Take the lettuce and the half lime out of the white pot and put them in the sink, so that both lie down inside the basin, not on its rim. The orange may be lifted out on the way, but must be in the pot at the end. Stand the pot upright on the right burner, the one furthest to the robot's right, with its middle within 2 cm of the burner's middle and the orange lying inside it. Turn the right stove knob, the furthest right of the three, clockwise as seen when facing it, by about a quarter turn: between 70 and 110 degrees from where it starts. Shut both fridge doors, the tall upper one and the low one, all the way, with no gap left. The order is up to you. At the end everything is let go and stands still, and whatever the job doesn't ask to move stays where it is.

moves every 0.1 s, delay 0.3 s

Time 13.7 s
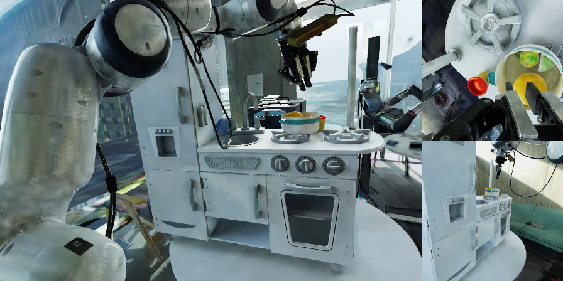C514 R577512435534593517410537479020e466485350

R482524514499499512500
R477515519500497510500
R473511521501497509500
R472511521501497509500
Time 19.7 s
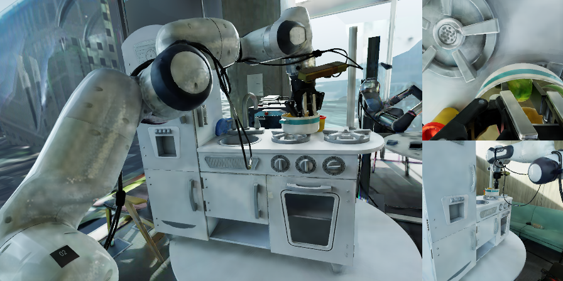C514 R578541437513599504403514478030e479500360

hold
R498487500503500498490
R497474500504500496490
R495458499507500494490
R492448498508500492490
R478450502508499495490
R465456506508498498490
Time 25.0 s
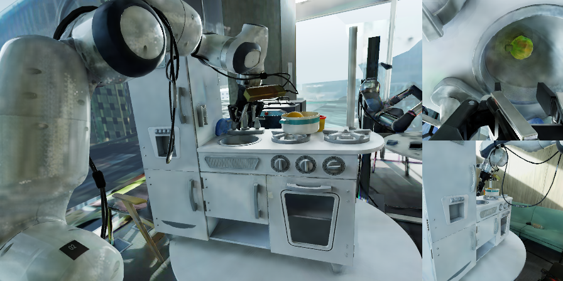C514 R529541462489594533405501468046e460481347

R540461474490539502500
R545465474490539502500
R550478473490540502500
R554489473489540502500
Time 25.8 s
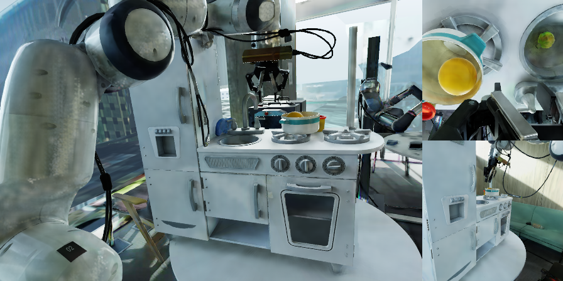C514 R550519447505597524408495540046e465484349

R528514478491524502500
R517506485493515501500
R509500490495509500500
R505497492496506499500
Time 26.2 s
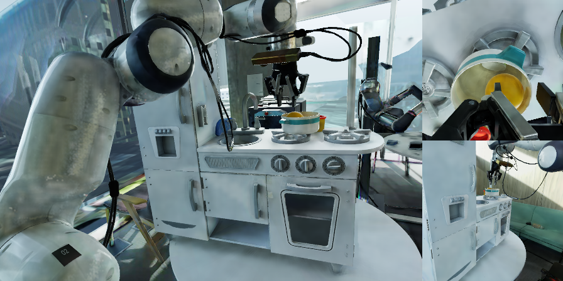C514 R563525441508599514427496568046e472491354

R504497491496505499500
R503498491496504500500
R503499493497503500500
R503500496
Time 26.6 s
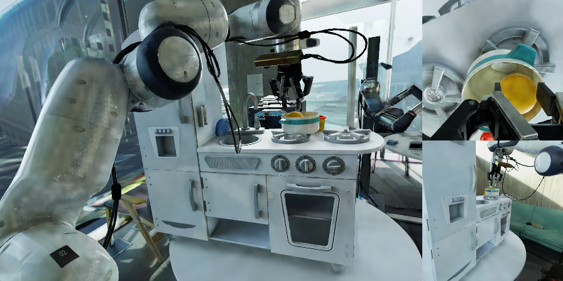C514 R566526440508599512431497573046e475494356

R503501498
hold
hold
R498500501
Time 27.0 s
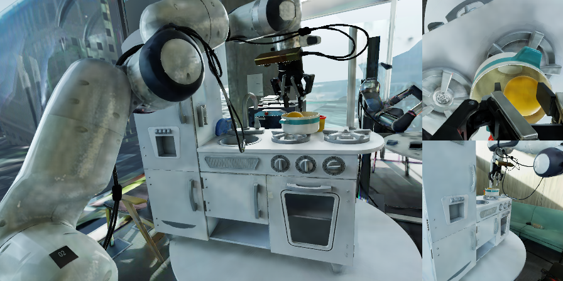C514 R567525437509599508434500575046e475494357

R498499501
hold
hold
hold
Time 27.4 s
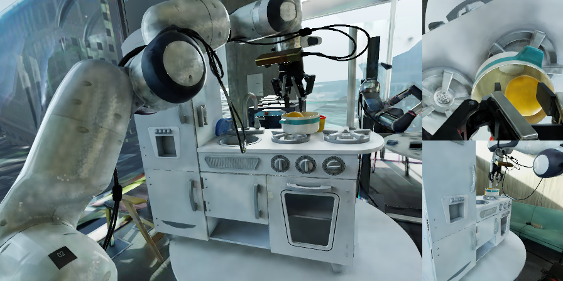C514 R567526438509599508434500575046e476495357

hold
R501509500497499503500
R503515502495498505500
R506518503495498505500
R509524507497498503500
R508528510
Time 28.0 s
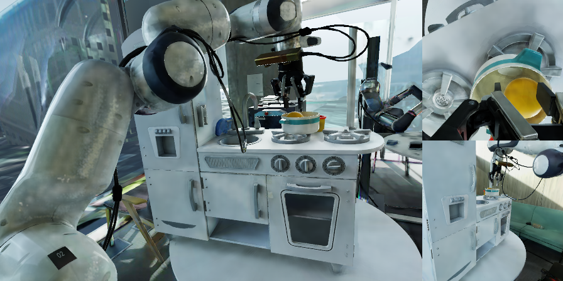C514 R566526437507600507434500575046e477496357

R503526510
R500519509
R497518506
R496516503
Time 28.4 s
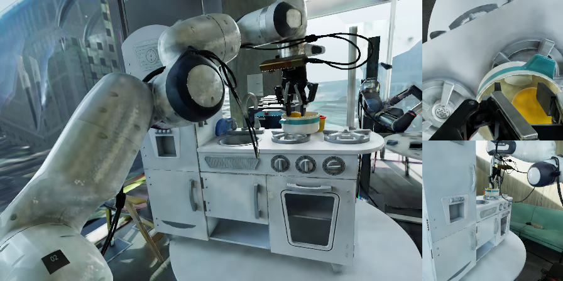C514 R568533436503600501434501575046e483504361

R495516501
R494516499
R494512498
R494507498
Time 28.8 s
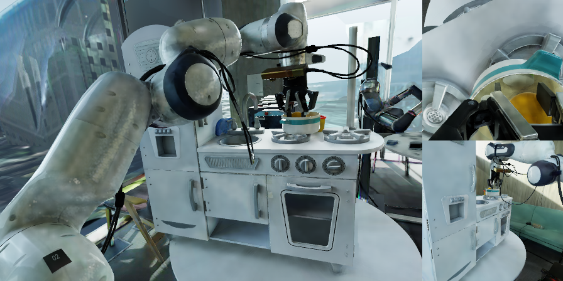C514 R569539438503600502434501575046e482503361

R495502498
R496499498
R497499498
R498499499
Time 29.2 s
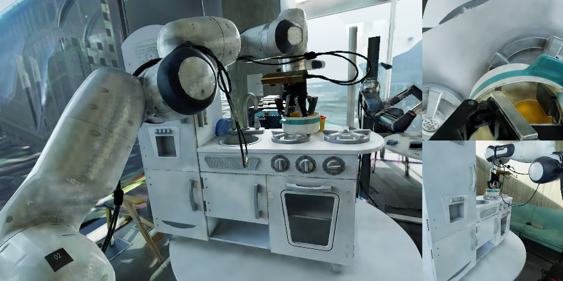C514 R568542438502600502434500575046e480500360

R497502498
R498505497
R499507496499500500460
R501506497499500500460
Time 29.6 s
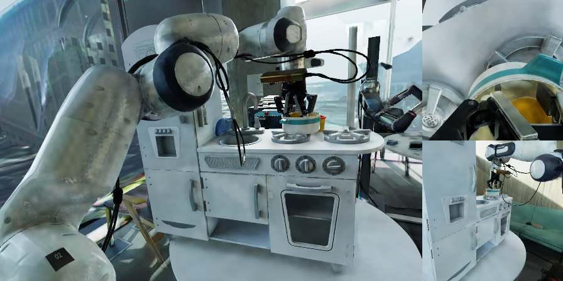C514 R568540439504600504433500574046e479499359

R501501498499500500461
R501497499499500500467
R501497499499501500467
R501497500499501500467
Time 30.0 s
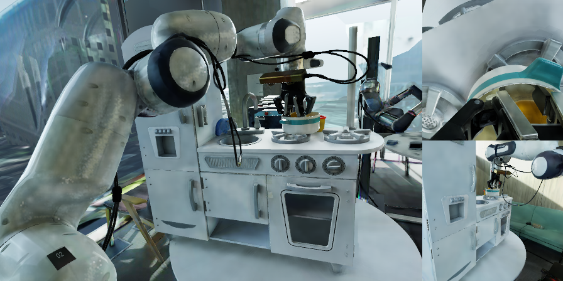C514 R567541438504600504432500573037e477497358

R500497500
R500497500
R500497500
R500497500
R500497500
R500497500
R500498501
hold
R502501502
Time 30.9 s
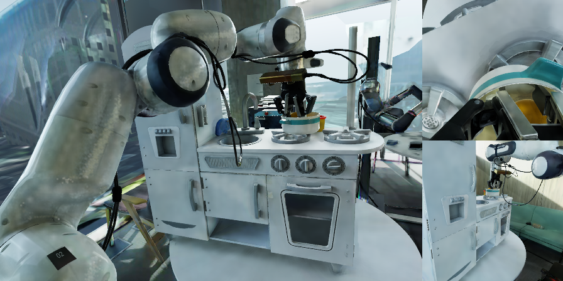C514 R567541438504600503432500573037e477497358

R502503502
R503503502
R502502501
hold
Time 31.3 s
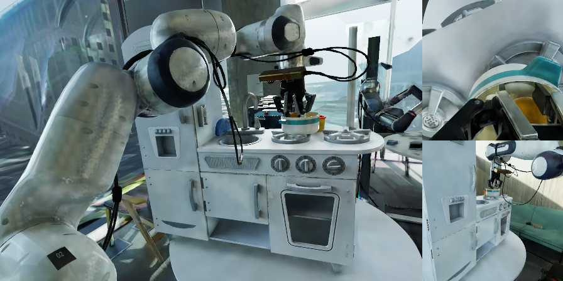C514 R567540438504600503432501574037e477497358

hold
hold
hold
hold
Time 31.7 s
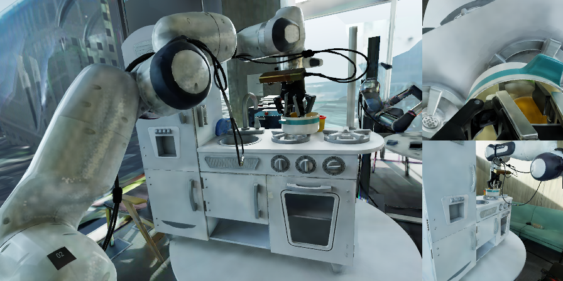C514 R567541438504600502433501574037e478498359

hold
hold
hold
R499487500502499499490
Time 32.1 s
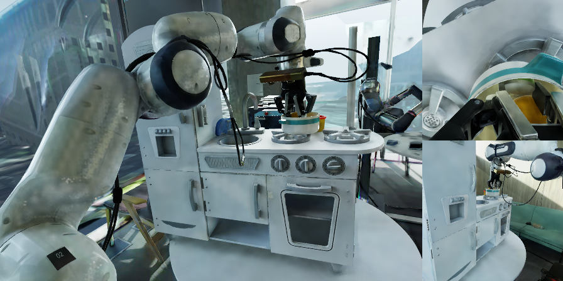C514 R568540438504600502433501574037e478498359

R499475500504499497490
R497461499507500495490
R495451497508500493490
R481455497509499493490
R465465497508498495490
R444486503507494497490
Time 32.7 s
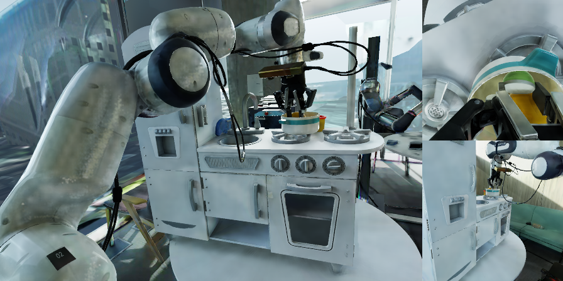C514 R568534438507600505433501574037e476496357

R430502508506491499490
R422515513506489499490
R420521514507488499490
R424528512507488498490
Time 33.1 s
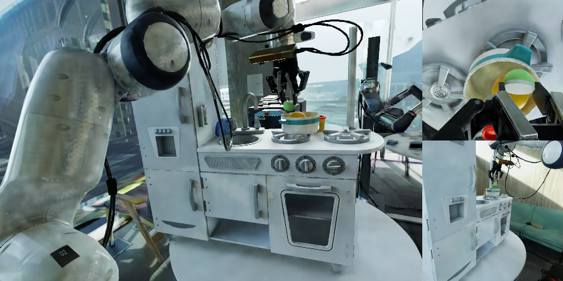C514 R561522439513598513431500572037e469487351

R429533508507488498490
R434540510508489497490
R437544513509490496490
R447548513509491496490
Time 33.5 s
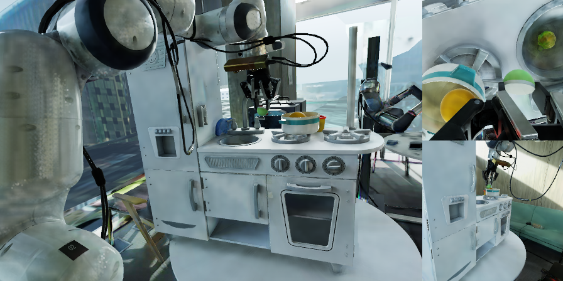C514 R541526446512597520423497563037e457478342

R456551512508493496490
R472552507506495496490
R483551504504497497490
R492547501503499498490
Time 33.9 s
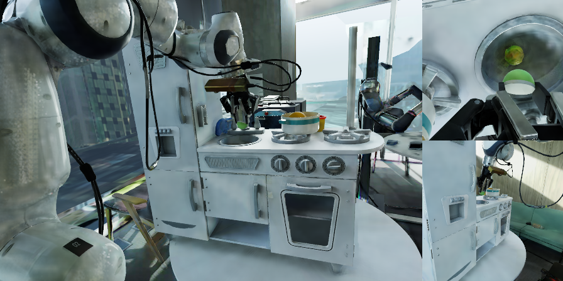C514 R525538453512595528417494555037e451474335

R497543502
R499534503
R499527503
R498516503
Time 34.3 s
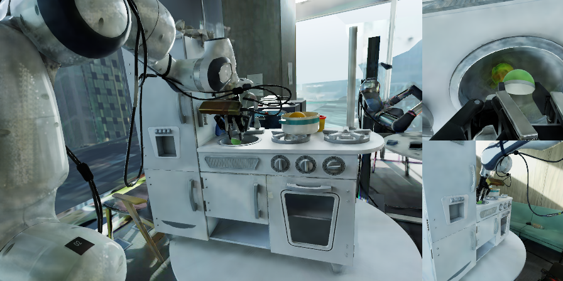C514 R520552456513594531415495553037e450474335

R497509502
R497504501
R497502501
R497502500502499500514
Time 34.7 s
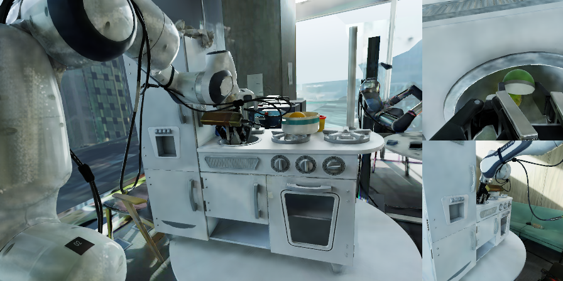C514 R520560456514594530415495553037e451475337

R497502500502499500510
R496502500502499500510
R496502499
R496500499
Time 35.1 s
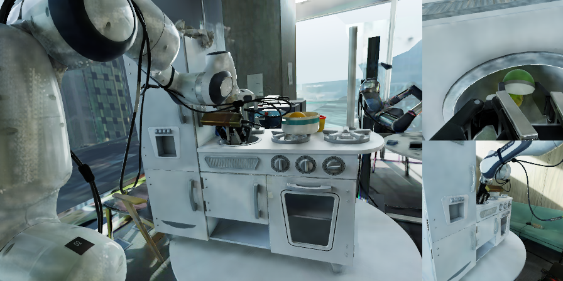C514 R520560457514594531415495553040e451475337

R497499498
R498497498
R499497499
R499499499
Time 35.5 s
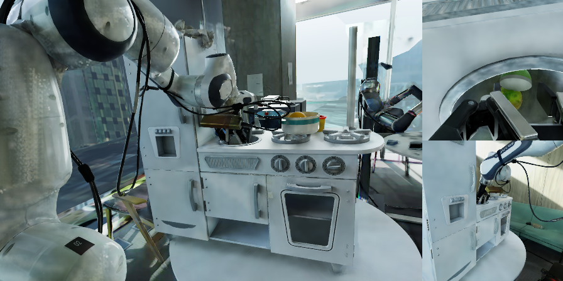C514 R520561457514594532415495553047e451475337

hold
hold
hold
hold
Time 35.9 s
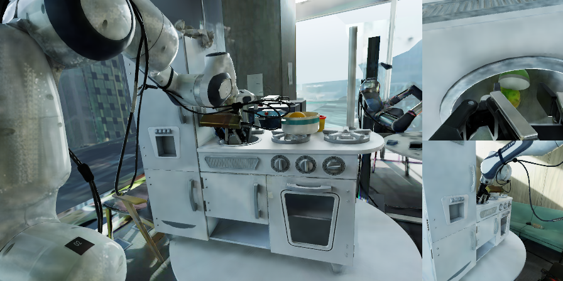C514 R519561457514593533415494552047e450474336

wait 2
R499487497
R497474493
R498456488500500499500
R499442483
R515433479500511498482
R531429477499523498482
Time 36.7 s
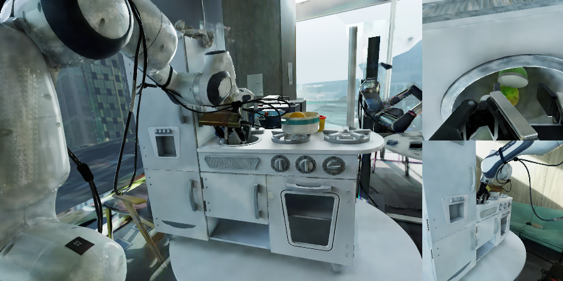C514 R519558456514593534415494552047e450474335

R551434473498532498485
R564440472497536498495
R574448471496538498500
R579453470495539499500
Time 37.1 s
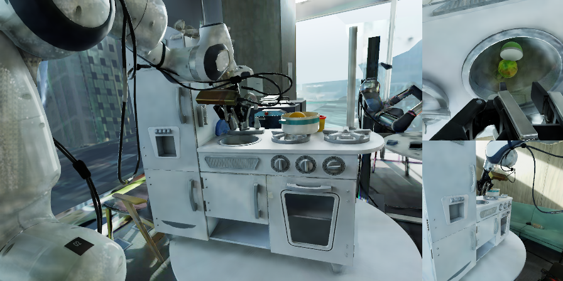C514 R522538451518592535421493561031e447472328

R582470472494538500500
R583485473493537500500
R579503476493535500500
R575515478493533499500
